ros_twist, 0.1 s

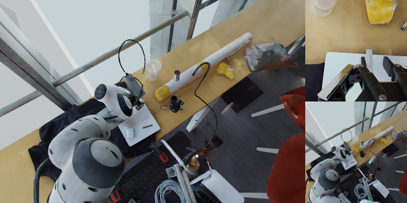R 621 -202 49, -1 -50 -86, -100 0 1, 39. Camera 231 -21 967, 34 -24 -91, -57 -82 0

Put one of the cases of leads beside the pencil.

twist: {linear: {x: -0.002, y: -0.001, z: -0.028}, angular: {x: 0.00, y: 0.00, z: 0.00}}
gripper: {position: 0.038}
